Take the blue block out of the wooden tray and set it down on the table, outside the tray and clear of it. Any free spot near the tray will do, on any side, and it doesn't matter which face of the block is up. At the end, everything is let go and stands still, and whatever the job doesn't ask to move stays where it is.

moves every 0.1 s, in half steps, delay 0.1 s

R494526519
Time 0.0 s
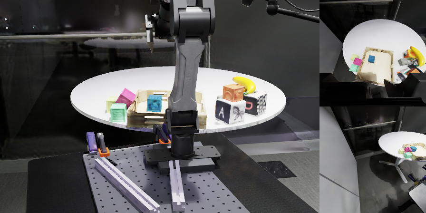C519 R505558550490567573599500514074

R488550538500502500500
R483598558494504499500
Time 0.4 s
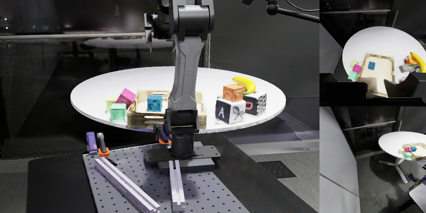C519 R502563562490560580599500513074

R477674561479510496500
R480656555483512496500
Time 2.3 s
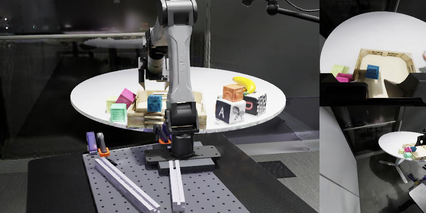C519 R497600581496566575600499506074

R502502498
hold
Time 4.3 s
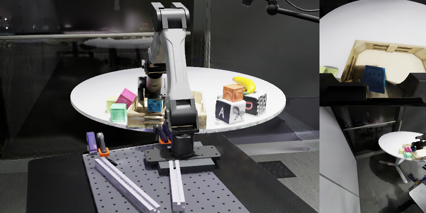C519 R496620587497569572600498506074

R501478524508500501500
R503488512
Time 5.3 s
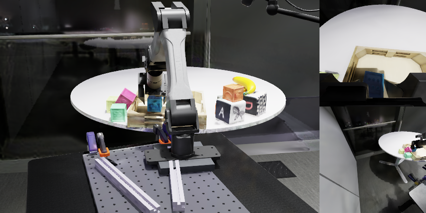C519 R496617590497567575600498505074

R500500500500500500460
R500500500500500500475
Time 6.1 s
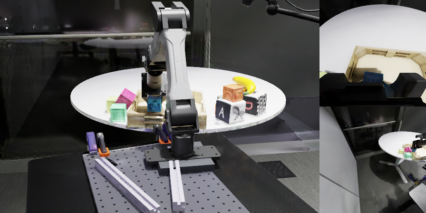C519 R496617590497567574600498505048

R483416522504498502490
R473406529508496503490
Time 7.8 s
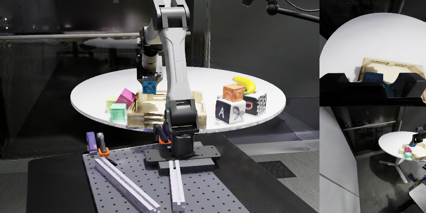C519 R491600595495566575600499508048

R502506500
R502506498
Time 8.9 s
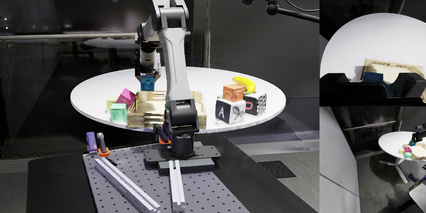C519 R485594600494566575600499509047

R370518578498488500490
R376554573494488499490
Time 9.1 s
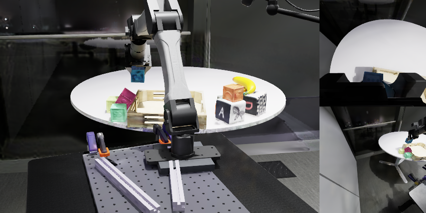C519 R476590605491564576599499513047

R401586562492490497490
R422604554494492497490
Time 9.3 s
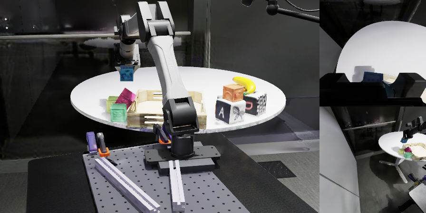C519 R462594613486564575598500518047

R452610534494494497490
R470612522494496497490
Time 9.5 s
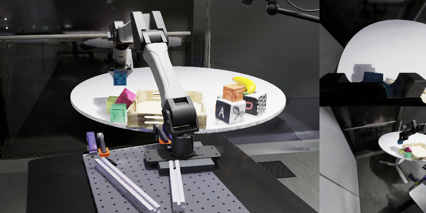C519 R457601616485565574598499520047

R483600512496498497490
R489588509
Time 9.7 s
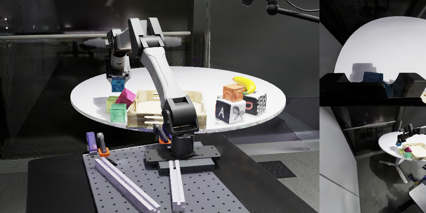C519 R456608618485565574598499521047

R492572503
R496566497494498497490
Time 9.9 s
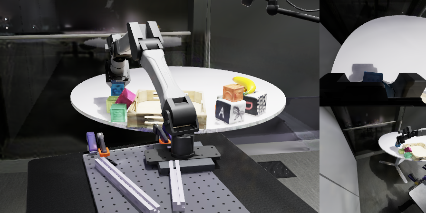C519 R455610619484564575598500521047

R499562492491498495490
R501560490491500495490
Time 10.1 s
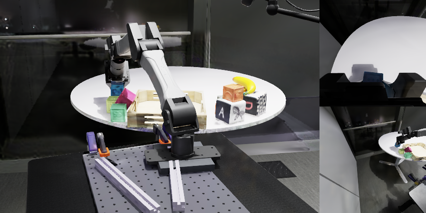C519 R455611619484564575598500521047

R501556490491500495490
R501554490491498495490
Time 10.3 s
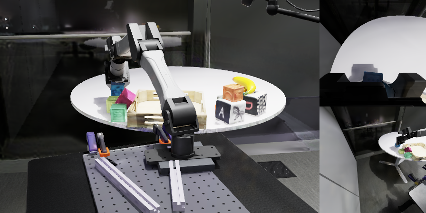C519 R455611619484564576598500521047

R501554488491498495490
R501554488491498495490
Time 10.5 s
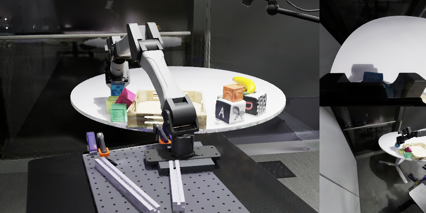C519 R455611619484564576598500521047

R501550488491498495490
R499538490494498497490
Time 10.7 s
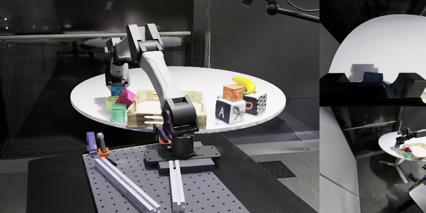C519 R455615619485565574598499521047

R501520494
R502504498
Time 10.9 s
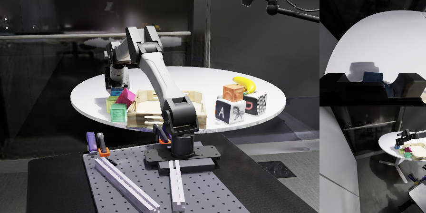C519 R455618618485567573598499521047

hold
hold
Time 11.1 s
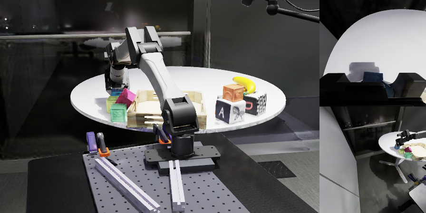C519 R455618618485567573598499521047

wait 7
R502496500500500500522
R500496500500500500522
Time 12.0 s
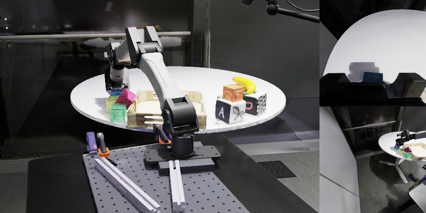C519 R455618618485567573598498521051

R500496500500502500516
R500494502
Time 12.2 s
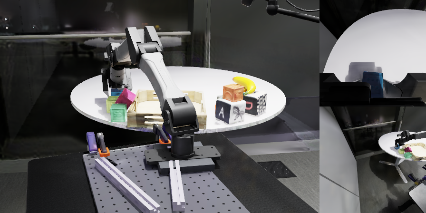C519 R455619618486567573598498521069

R500494502
R498494502
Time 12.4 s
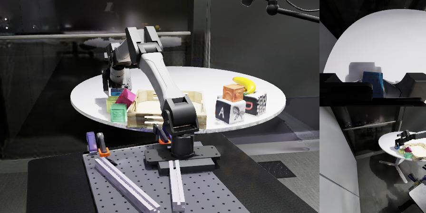C519 R455619617486567573598498521067

R498494502
R498476502500500502507
R498458504500500502507
R496418502
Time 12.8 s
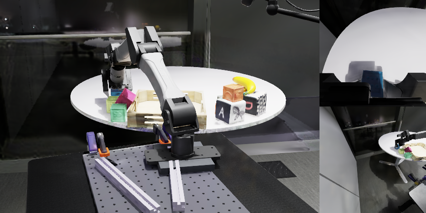C519 R456620616486569571598497521073

R495378505511500505500
R499360488513500507500
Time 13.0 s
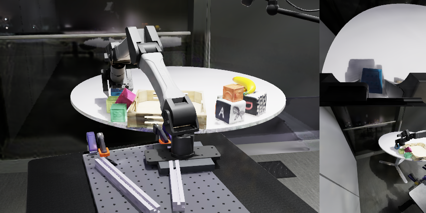C519 R457618614488572568598497521074

R499344476517500508500
R500362468515500508500
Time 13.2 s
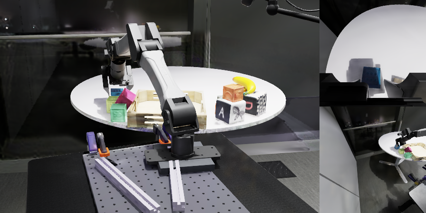C519 R457612613487571569598497521074

R498400464511500507500
R495448474506500503500
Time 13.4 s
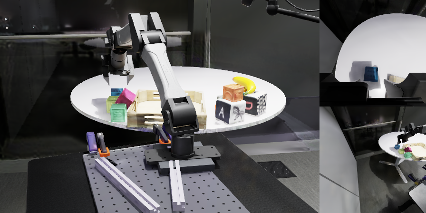C519 R458599610485568572598498521074

R494480485
R495488493
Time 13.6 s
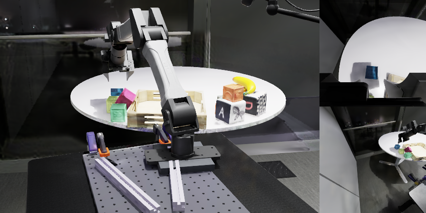C519 R458599609485568572598498522074

R496480497
R498480498
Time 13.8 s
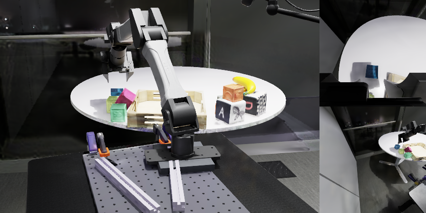C519 R458599608485568572597498522074

R496480498
R496478498
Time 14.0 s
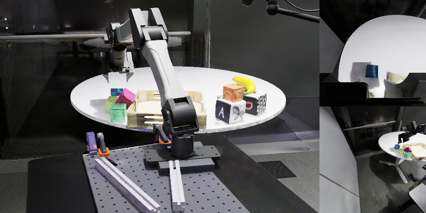C519 R458600608486569571598498522074

R496476500
R498476502
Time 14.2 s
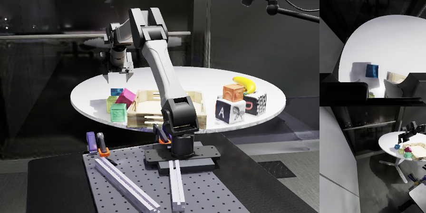C519 R457599608486568572598498522074

R500482502
R500492502
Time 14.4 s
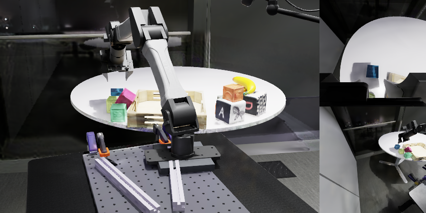C519 R457597608485567573598498522074

hold
R500504500
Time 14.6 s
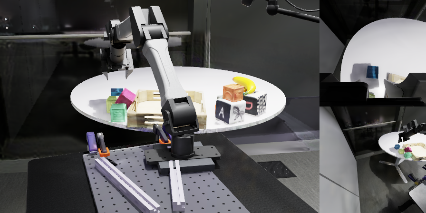C519 R457596608485567573598498521074

R500506500
R500504500
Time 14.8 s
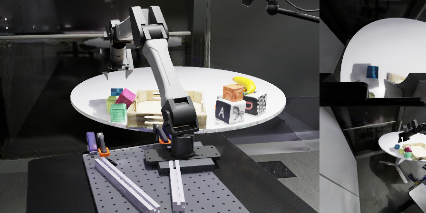C519 R457596608485567573598498521074

R500504500
R500504500
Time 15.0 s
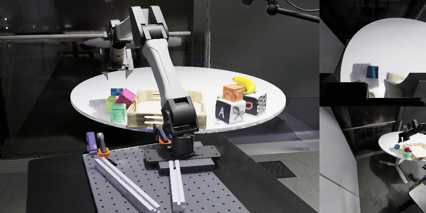C519 R457596608485567573598498521074

R500504500
R500504500
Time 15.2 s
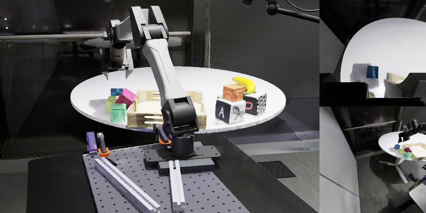C519 R457596608485567573598498521074

R500504500
R500504500
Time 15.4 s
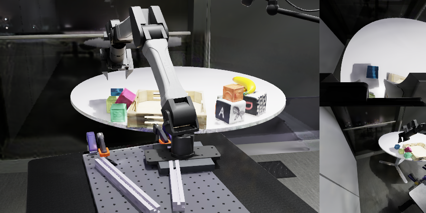C519 R457596608485567573598498521074

R500504500
R500504500
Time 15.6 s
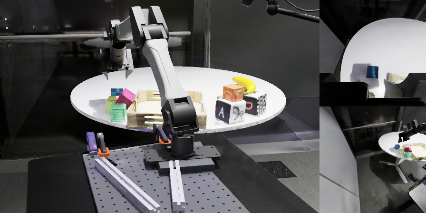C519 R457596608485567573598498521074

R500504500
R500504500
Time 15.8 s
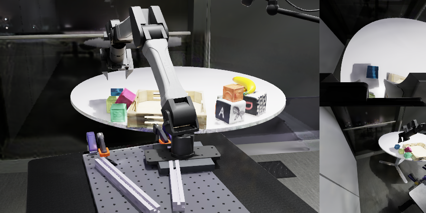C519 R457596608485567573598498521074

R500504500
done
